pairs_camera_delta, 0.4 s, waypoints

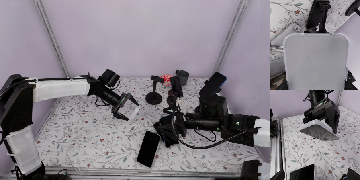R 110 116 552, -85 5 52, 40 -58 71, 93. L -8 103 645, 80 56 19, 56 -83 9, 76. Camera 668, -2 -76 -64

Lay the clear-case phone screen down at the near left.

R: position x=+20 y=+59 z=+32 rotation rx=-38.1 ry=-5.2 rz=+1.0 grip=+1 | L: position x=-94 y=+39 z=+52 rotation rx=+18.9 ry=-22.3 rz=+22.2 grip=-15
